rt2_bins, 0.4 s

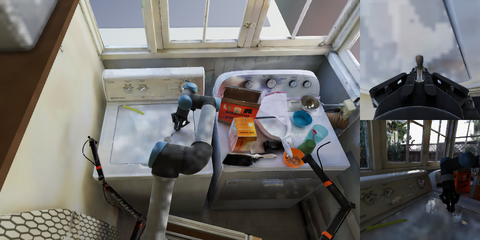R 743 29 30, -38 29 -88, -60 -80 0, 13. Camera -60 4 1242, 58 1 -81, 0 -100 -1

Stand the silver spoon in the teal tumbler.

0 126 114 162 91 108 113 255
